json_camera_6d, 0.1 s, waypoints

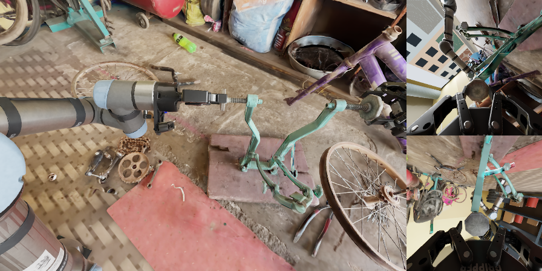R 412 -70 465, -100 -6 4, -7 91 -41, 76. L 50 -92 482, 100 5 -4, 5 -12 99, 58. Camera 751, -1 -57 -82
{"right": {"position": [0.412, -0.070, 0.465], "rotation": [0.014, 0.408, 0.913, -0.068, 0.911, -0.407], "gripper": 0.076}, "left": {"position": [0.050, -0.092, 0.482], "rotation": [-0.048, 0.991, 0.124, 0.046, -0.122, 0.991], "gripper": 0.058}}

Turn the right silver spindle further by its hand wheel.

{"right": {"position": [0.411, -0.070, 0.466], "rotation": [0.016, 0.396, 0.918, -0.067, 0.917, -0.394], "gripper": 0.076}, "left": {"position": [0.049, -0.092, 0.483], "rotation": [-0.006, 0.660, 0.751, 0.068, -0.749, 0.659], "gripper": 0.039}}
